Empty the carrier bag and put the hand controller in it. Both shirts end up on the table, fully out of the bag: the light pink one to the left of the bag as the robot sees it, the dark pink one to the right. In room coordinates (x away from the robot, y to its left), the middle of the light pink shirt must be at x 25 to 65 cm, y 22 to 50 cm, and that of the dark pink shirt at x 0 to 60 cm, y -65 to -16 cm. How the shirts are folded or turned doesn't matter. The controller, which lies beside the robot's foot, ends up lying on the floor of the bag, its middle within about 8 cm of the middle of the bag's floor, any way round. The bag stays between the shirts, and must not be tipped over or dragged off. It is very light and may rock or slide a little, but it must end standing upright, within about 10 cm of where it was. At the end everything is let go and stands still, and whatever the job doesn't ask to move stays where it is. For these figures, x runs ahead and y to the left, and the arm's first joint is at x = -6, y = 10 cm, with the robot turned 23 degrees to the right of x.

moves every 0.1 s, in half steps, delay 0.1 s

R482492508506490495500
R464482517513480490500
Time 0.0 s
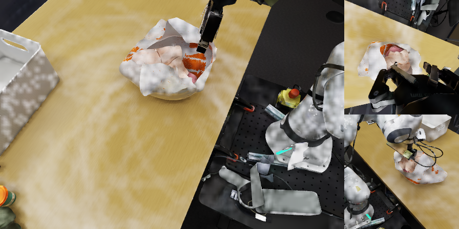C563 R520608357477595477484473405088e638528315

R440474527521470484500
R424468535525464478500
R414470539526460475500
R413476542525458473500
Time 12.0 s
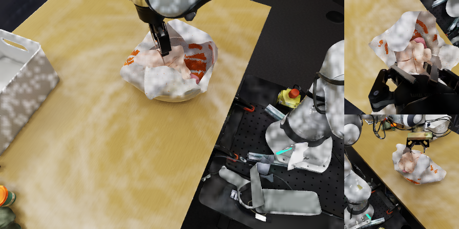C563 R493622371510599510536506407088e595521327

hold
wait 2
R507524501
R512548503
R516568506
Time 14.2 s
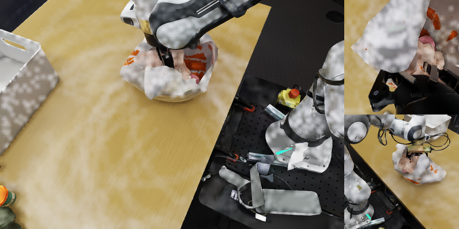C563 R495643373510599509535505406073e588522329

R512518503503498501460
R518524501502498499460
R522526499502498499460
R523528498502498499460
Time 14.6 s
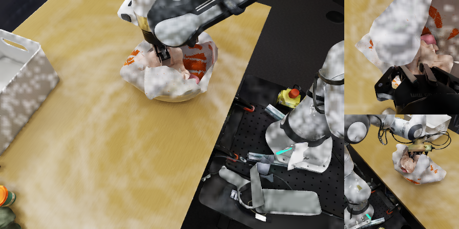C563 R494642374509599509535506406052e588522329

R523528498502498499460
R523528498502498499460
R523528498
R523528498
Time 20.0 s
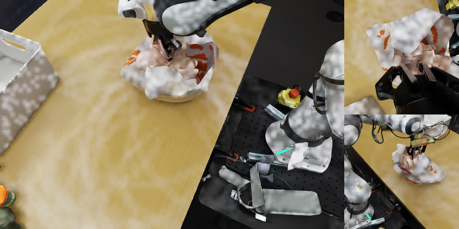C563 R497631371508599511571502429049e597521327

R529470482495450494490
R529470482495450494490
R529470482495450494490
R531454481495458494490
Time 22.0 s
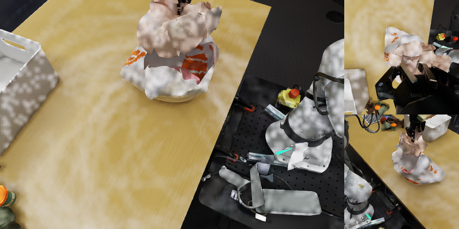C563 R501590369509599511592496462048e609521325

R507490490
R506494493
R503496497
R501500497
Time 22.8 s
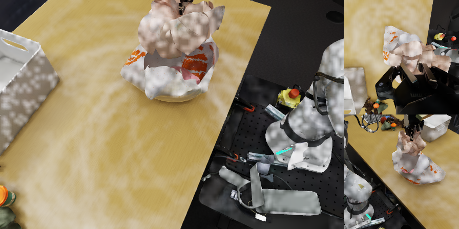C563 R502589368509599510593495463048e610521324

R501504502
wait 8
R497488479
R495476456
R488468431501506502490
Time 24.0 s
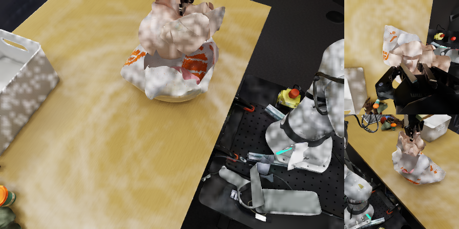C563 R501589366509599510593495464048e610521324

R487462414503514501490
R488464420503516501490
R482472418503524501490
R477482416503532501490
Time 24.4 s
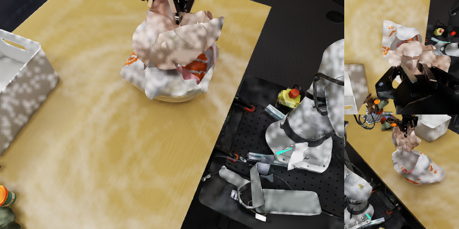C563 R499585352508599510590497457048e610521322

R479488424503534501490
R474490419503536501490
R468492416503538501490
R466494421502536499490
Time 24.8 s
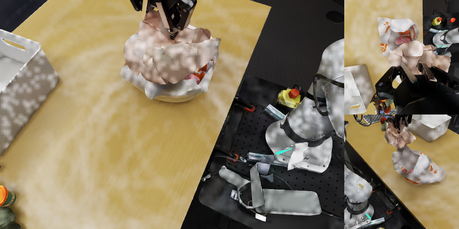C563 R497585342508599510583499444048e610521321

R460496417502536499490
R457498414502538499490
R457498421502536499490
R456496417502538499490
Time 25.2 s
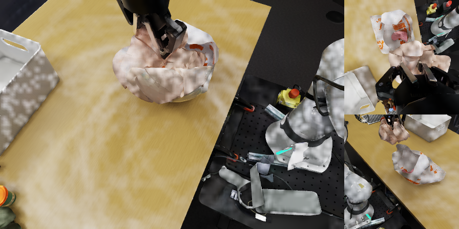C563 R493585329508599510572502431048e607521319

R457496414502538499490
R459496420501536497490
R457498416503538497490
R456498412504540498490
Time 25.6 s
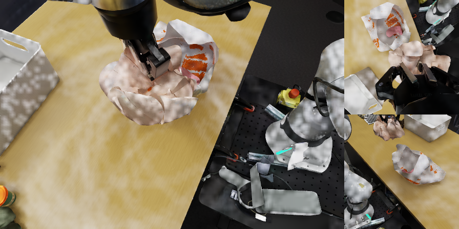C563 R489585318508599510559503419048e602521319

R459500420502536499490
R457508416502540499490
R459516415502544499490
R466514434502536499490
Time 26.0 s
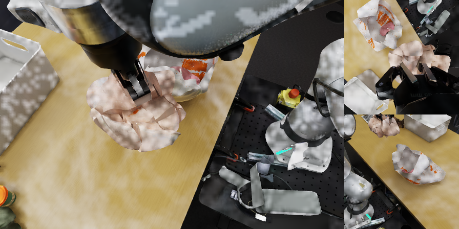C563 R484586306509599510543505410048e597521318

R464530435502532499490
R462542436502530499490
R464540444502526499490
R466556450500518500490
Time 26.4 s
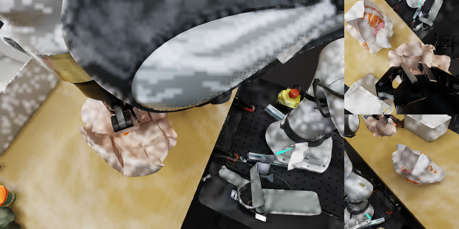C563 R482592297511599509530506405048e592522317

R467570456500510500490
R469584461501508502490
R477598469
R485604476
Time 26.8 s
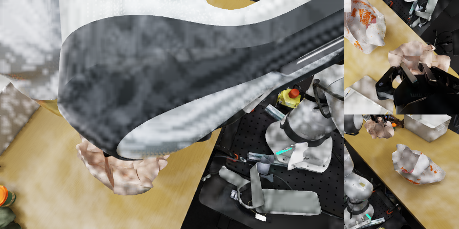C563 R479602292511599508526505404048e587522317

R491606484
R493574490
R492574493
R492576493
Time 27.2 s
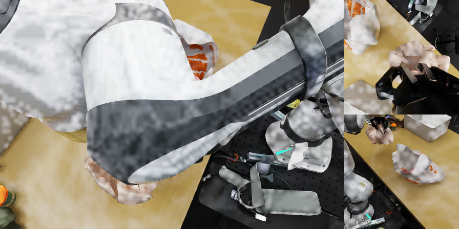C563 R479615291512599507526504403048e584523317

R490590492
R491598491
R490596492505500502490
R490582493507500501490
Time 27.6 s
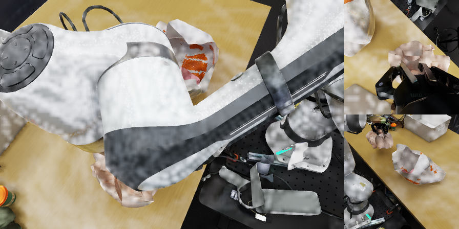C563 R479627290512599506525503403048e581524317

R489568496508500503490
R489554496508500503490
R489544496506500504490
R489530496506500504490
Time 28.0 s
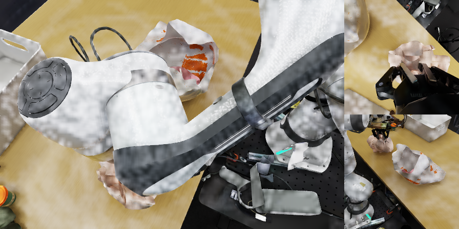C563 R479636289512599506525503403048e578525317

R489526496506500504490
R490524498508502503490
R488526499508502503490
R488530499508500503490
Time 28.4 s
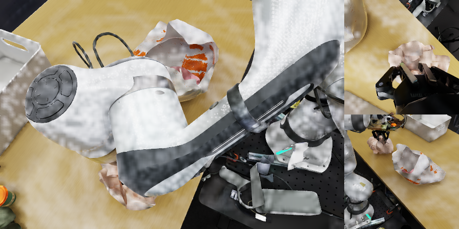C563 R479638289512599506525503403047e577525317

R488532497506500504490
R489530496506500504490
R490522498506500504540
R490516498508500503540
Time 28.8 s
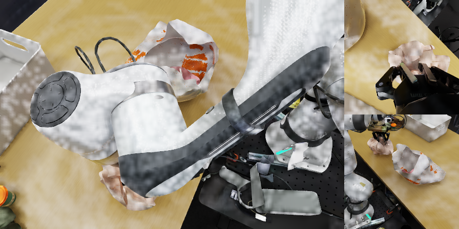C563 R479641289512599506525503403047e576526317

R490512498508500503540
R490512498508500503532
R490512498506500504520
R492510497505500502508
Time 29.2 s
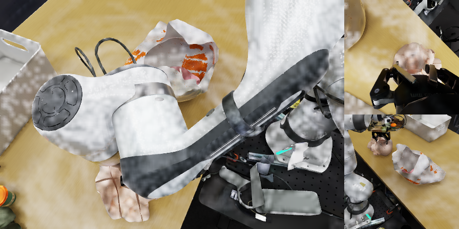C563 R478642289511599508525505403087e575526317

R495508498
R496504502
R495500502
R495498502
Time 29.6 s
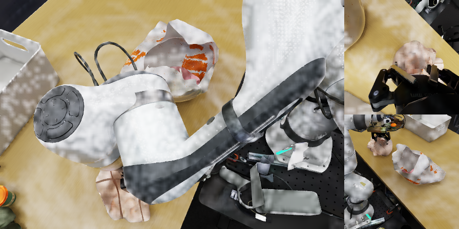C563 R478643289510599509525506403087e574526317

R496496500
R497496499
hold
hold
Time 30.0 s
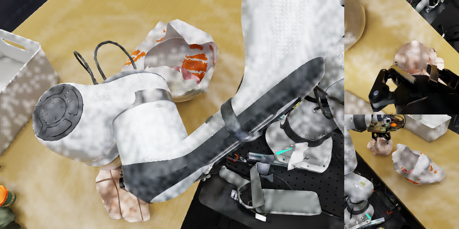C563 R477643289510599509525506403087e574526317

hold
hold
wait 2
R498474496
R496446495
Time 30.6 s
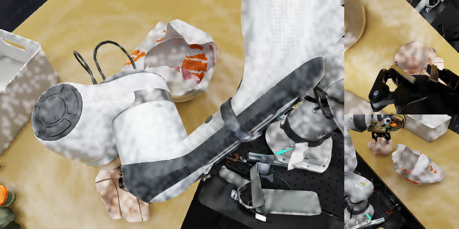C563 R477643289510599509525506403087e574526317

R495404498500506500500
R498370501498512501500
R508346514499524503500
R522334523496534506500
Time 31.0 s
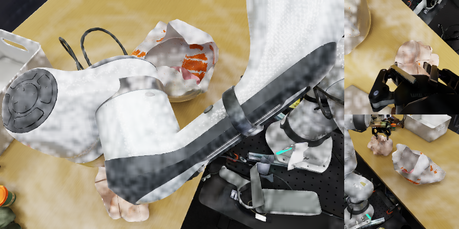C563 R474629289510599510521508403087e577525317

R539346546494542507492
R551364565494546507492
R564402578494548507492
R569434583494550507500
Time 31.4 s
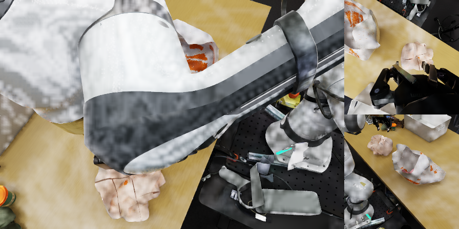C563 R476608297508599509500509400079e586523318

R562466564494540507500
R568488563494536505500
R573498564494536505500
R574502565494536507500
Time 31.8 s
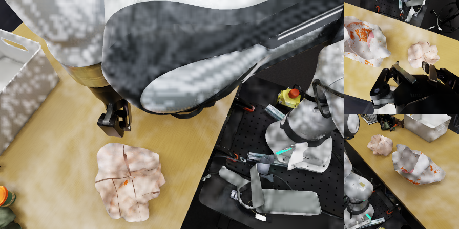C563 R482603308507599507481509402079e596521319

R574500572493538510500
R575500573494538511500
R572500572494538511500
R573500574495538513500
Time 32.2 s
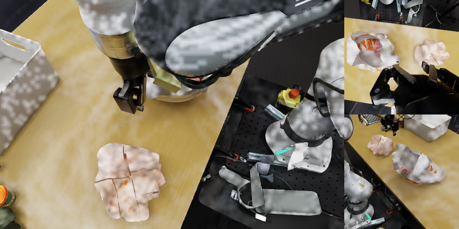C563 R490603320507600506464508407079e604521319

R572502572495538513500
R571502569495536513500
R572502571493538514500
R570502572493538514500
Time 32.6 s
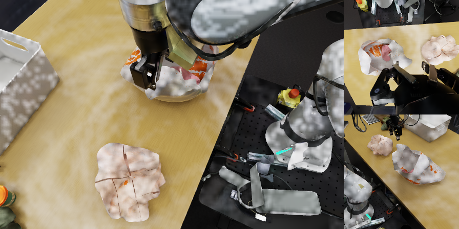C563 R497603332505600506448507415079e613521318

R569502570495538513500
R569504570495538513500
R569504570496538515500
R566504567498536514500
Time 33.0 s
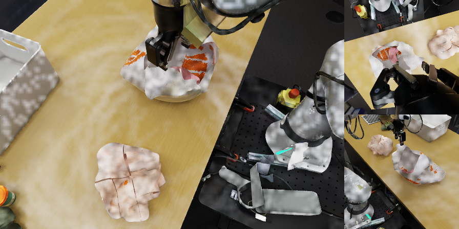C563 R505603345503600504434505425079e620522317

R567506571498538514500
R566508573498540514500
R560510565500536513500
R556530560501532513500
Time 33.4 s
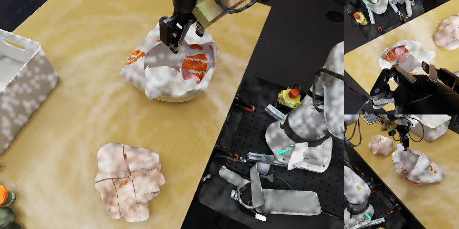C563 R512603356500600502421501439079e625524315

R552548556501530513500
R542544538502522510500
R533556524503514507500
R524558513503506507500
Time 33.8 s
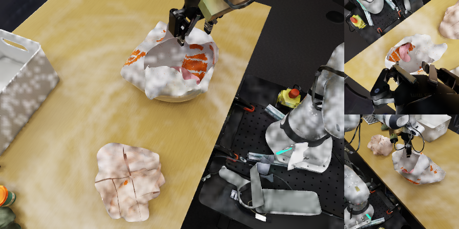C563 R517610363497600502414499448079e627524313

R519560507504504505500
R518554505504504505500
R516548506504504505500
R512540508
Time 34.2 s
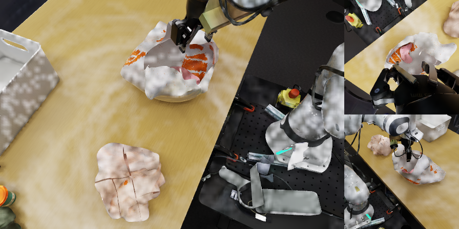C563 R517617363496600503414498449079e627524313

R510534508
R510532508
R509530509
R509530509
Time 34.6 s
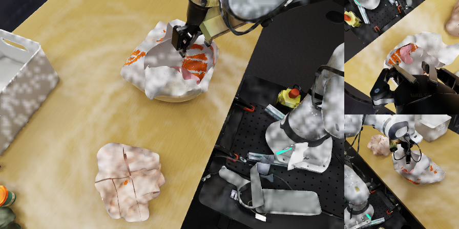C563 R518621363495600503414498449079e627524313

R507530510
R507528510
R507522510
R507516510
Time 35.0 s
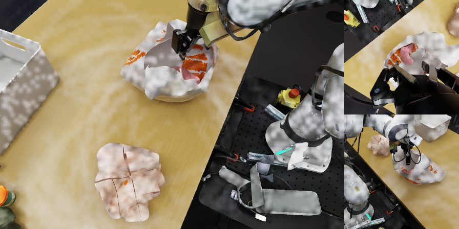C563 R518623363495600503414497449079e626524314

R507512510
R509510509
R508510507
R506506504
